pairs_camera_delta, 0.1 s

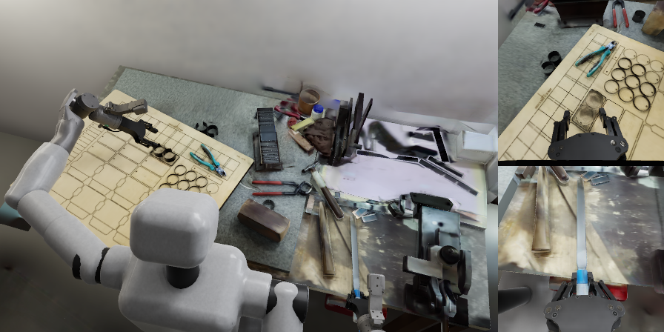R 331 393 1164, 7 -20 98, 99 9 -5, 19. L -337 -101 1352, 70 33 64, 10 84 -54, 55. Camera 1194, 0 -54 -84

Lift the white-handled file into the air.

R: position x=+0 y=-9 z=-12 rotation rx=+0.2 ry=+0.1 rz=-0.4 grip=-19 | L: position x=+0 y=+0 z=+0 grip=+1
